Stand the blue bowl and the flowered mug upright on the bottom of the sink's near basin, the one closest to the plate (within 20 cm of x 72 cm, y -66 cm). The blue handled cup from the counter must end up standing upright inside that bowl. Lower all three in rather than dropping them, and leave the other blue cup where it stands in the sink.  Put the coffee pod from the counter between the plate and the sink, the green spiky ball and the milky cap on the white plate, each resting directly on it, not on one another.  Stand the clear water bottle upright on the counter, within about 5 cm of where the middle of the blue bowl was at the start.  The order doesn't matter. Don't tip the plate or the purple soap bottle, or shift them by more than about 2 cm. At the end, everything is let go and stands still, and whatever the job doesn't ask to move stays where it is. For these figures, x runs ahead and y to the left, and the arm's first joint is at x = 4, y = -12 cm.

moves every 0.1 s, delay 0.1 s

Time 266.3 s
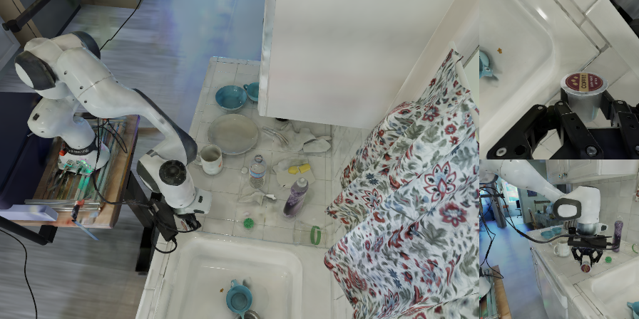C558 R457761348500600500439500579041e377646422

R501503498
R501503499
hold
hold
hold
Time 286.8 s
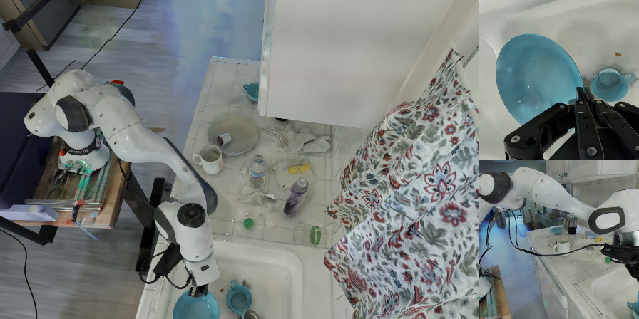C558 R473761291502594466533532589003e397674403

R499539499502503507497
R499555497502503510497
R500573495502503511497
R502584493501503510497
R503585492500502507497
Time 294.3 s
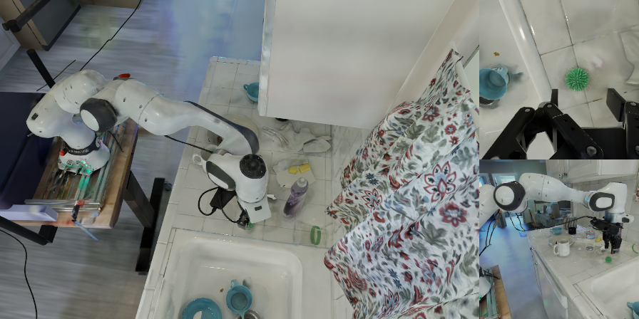C558 R508759352500600500542500591061e406680412

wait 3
R499499501
R499499501
hold
hold
R499510501
R499521501
R499533501
R501542501
R503541500
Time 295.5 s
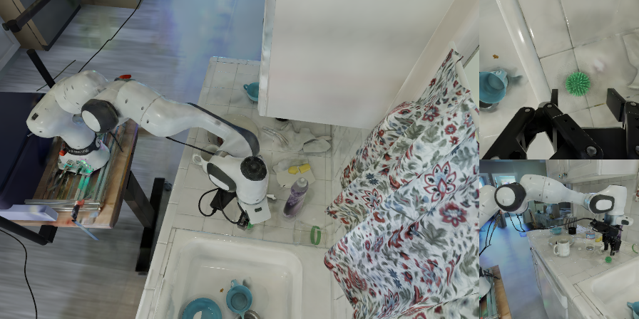C558 R507763352498600501542500591061e406682412

R504535499
R504526499
R504518499
R504511499
R504507499500500497500
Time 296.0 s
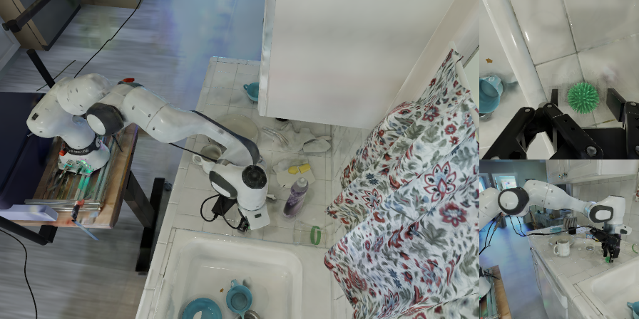C558 R507774352497600500542501591061e408685412

R504505500500500497460
R504504499500500497460
R504504499500500497460
R504504499500500497460
R503504500500499498461
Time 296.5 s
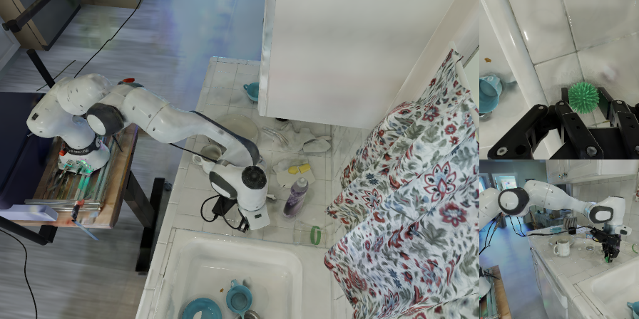C558 R508774352498600500542500591035e408685412

R501504500500499499470
R500504501500499499471
R499504501500499499471
R498504501501499500471
R498503501
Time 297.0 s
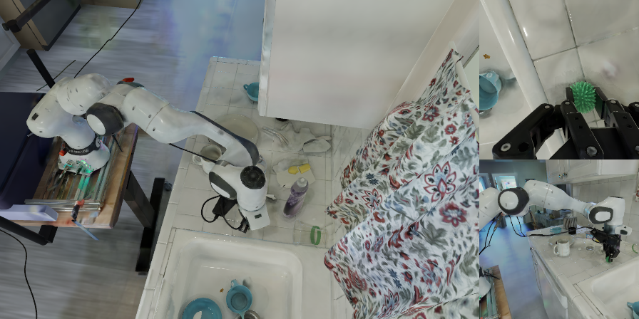C558 R509774352500600500542500591029e408685412

R498503501
R498503501
R498503501
R498495501
R498486502
R498474502
R497462501
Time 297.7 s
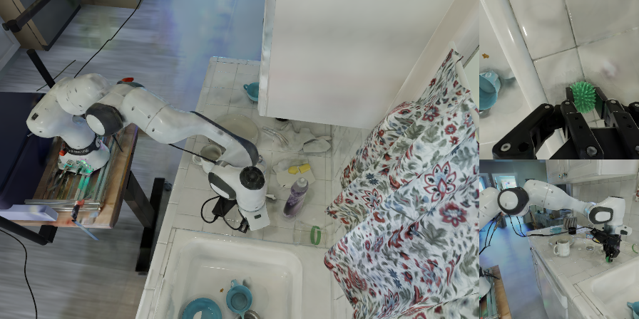C558 R509774352501600500542499591029e407684412

R497459501
R496461500
R495470500
R495479498
R495485498
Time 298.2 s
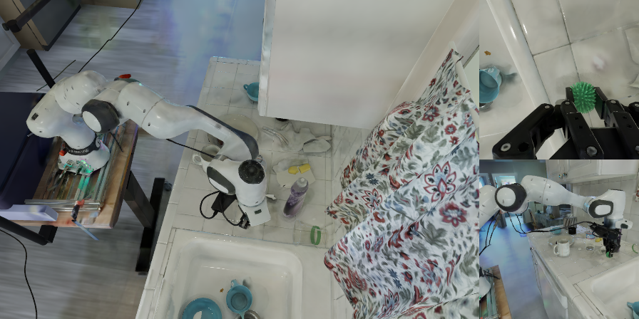C558 R510766353502600501542498591029e406681413

R495488498499500503490
R495488498499500503490
R495488498499500503490
R496488497
R497490497
R498494497
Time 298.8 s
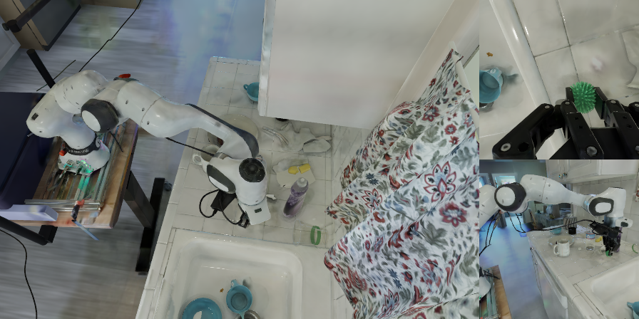C558 R509764353501600501541499591029e406681413

R499499498
hold
R500503500
R501502500
R501502500
R501502500
